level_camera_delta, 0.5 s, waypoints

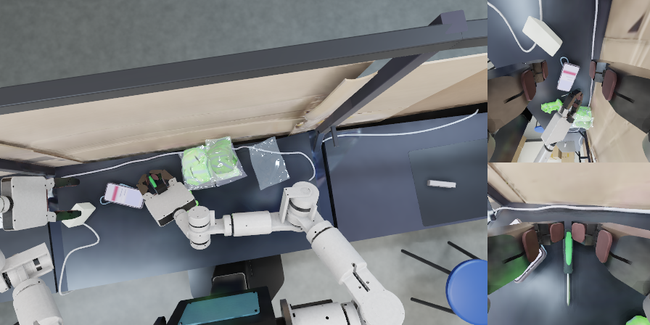R -389 1422 54, -56 66 50, 81 33 48, 13. L -612 1262 -34, 21 98 3, -5 -2 100, 102. Camera 1446, 0 100 8, 100 0 0

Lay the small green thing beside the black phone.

R499495498500500499531 L501500500500500500499
